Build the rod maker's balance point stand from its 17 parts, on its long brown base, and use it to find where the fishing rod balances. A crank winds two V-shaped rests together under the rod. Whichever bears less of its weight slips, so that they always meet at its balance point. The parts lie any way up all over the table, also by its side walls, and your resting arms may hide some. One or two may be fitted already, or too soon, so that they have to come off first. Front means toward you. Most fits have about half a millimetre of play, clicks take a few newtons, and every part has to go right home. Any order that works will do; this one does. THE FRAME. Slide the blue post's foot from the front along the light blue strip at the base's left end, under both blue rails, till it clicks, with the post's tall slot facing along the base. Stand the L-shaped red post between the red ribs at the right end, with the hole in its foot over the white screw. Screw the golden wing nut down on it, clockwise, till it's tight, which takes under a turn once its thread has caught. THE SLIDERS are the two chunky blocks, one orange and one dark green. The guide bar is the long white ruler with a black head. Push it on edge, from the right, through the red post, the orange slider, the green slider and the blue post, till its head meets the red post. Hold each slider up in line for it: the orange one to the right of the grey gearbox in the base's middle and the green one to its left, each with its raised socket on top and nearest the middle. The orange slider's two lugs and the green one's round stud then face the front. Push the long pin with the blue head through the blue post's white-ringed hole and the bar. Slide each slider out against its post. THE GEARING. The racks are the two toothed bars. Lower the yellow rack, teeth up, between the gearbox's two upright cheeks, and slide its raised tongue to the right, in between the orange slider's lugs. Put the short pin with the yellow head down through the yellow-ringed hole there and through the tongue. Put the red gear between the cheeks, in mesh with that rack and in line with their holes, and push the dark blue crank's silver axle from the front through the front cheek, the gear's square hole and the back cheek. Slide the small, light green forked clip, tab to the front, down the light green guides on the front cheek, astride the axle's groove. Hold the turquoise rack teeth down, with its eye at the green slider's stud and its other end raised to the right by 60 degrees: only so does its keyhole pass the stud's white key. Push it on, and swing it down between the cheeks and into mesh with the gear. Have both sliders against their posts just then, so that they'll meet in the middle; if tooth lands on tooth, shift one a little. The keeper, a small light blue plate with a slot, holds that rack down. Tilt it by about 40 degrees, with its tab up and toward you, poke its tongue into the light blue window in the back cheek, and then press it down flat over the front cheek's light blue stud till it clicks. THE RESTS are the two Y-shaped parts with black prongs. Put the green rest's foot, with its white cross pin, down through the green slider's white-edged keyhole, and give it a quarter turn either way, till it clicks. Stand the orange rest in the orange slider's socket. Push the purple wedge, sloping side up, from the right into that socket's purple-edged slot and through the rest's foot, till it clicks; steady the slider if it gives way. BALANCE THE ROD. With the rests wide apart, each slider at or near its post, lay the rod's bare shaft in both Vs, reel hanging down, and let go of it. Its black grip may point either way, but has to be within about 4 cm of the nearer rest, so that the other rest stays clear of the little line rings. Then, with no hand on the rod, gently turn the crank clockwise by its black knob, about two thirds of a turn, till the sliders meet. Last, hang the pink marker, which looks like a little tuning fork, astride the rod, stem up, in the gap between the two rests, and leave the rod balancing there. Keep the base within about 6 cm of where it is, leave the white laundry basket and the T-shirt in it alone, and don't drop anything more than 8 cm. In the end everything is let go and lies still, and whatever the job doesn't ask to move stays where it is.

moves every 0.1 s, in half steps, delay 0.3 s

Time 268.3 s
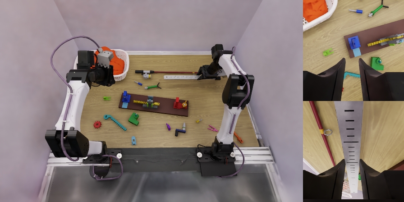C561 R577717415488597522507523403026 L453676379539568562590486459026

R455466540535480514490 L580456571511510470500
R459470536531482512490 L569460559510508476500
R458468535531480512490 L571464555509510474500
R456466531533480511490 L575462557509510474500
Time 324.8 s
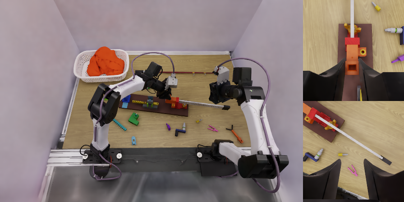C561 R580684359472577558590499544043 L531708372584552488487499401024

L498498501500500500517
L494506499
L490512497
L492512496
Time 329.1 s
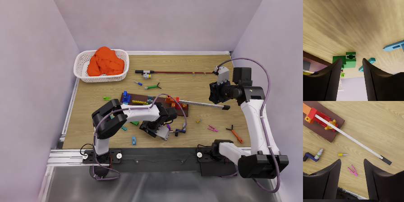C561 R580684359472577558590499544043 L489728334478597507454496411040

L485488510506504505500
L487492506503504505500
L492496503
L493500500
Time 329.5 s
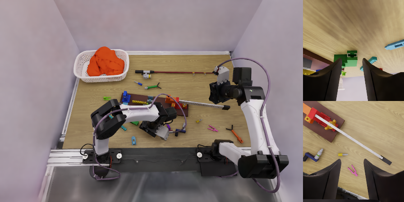C561 R580684359472577558590499544043 L489727336478597510452498412040

L493500497
L495500496
L495500496
L496502498
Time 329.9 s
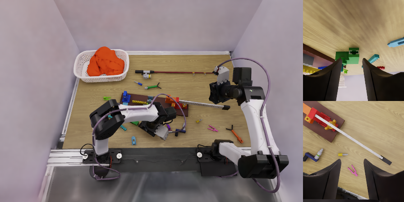C561 R580684359472577558590499544043 L488726336477597512451499413040

hold
hold
hold
L494510502
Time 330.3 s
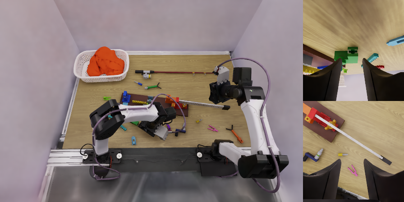C561 R580684359472577558590499544043 L488726336476596511451498413040

L487520506
L481528508499498498500
L486532512
L496528515504500492500
L504524517505502489500
L508524514505502489500
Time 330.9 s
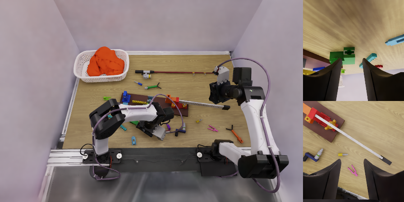C561 R580684359472577558590499544043 L483729336473596509453495412040

L506522515504502492500
L512516514504502492500
L511516512504502492500
L505518511503502493500
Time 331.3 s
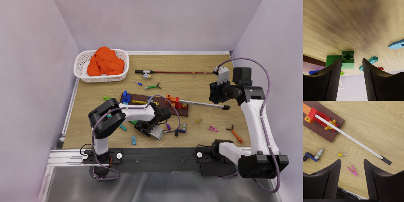C561 R580684359472577558590499544043 L481732337473596510453496412040

L504516509501502494500
L509512509501502494500
L513508508503502493500
L515508507503502493500
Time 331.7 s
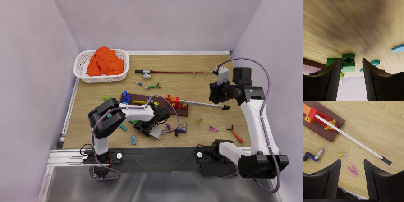C561 R580684359472577558590499544043 L480734338474596510452496412040

L513506505503500493500
L513506505
L510506503
L507504503
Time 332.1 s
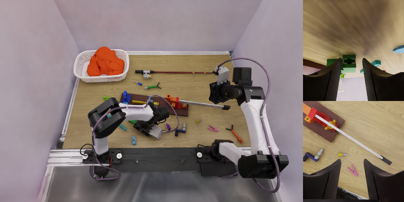C561 R580684359472577558590499544043 L480734339475596510452497412040

L503504500
hold
hold
hold
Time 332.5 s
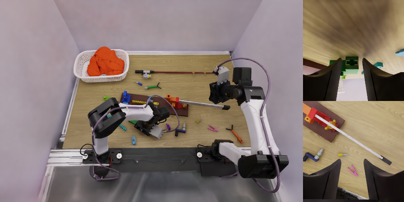C561 R580684359472577558590499544043 L482735339477597511452499412040

hold
L499500498500500503460
L499500498500500503460
L499500498500500503474
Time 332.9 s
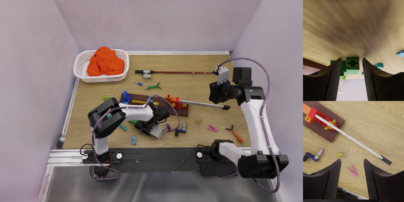C561 R580684359472577558590499544043 L482735339477597512452499412040

L499500498498500501477
L499500498498500501477
L499500498500500503477
hold
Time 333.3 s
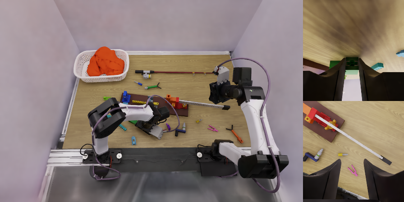C561 R580684359472577558590499544043 L482735339477597512452499412024

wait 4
L500492500
L500484500
L500476500
L501468502
L505472504
L508476504504500495490
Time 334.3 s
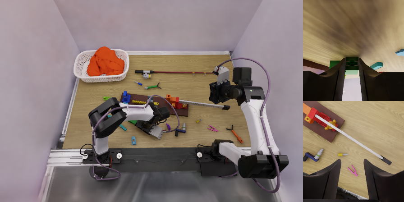C561 R580684359472577558590499544043 L481734339475596510452497412024

L508480504503500493490
L508482504504500492490
L509482506504500492490
L511482505504500492490
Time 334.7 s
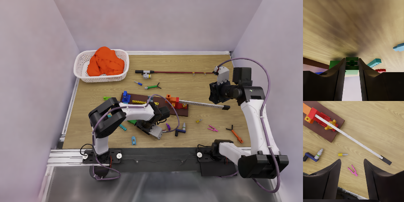C561 R580684359472577558590499544043 L480733339473596510452496412024

L509482506504500492490
L509484506503500493490
L506490505
L504496502
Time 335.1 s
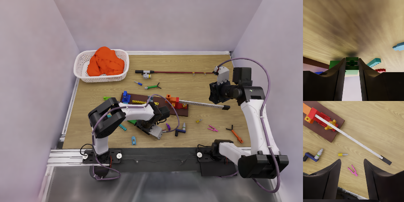C561 R580684359472577558590499544043 L481732339475596510452497412024

hold
hold
hold
L501486502502500499490
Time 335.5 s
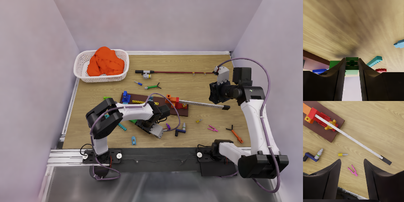C561 R580684359472577558590499544043 L482730339477597511452498412024

L503468505503498498490
L509442516511488492490
L516422526520480483490
L514422534525470477490
L509430540530464474490
L502444545530458474490
L504454547532456472490
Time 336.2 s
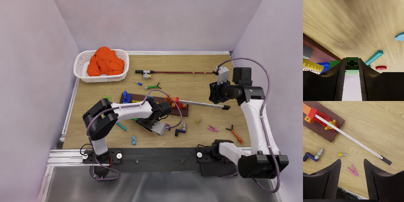C561 R580684359472577558590499544043 L485721341484598515456507410024

L512460551535456470490
L519462555537456466490
L525464559538456461490
L524464561539454458490
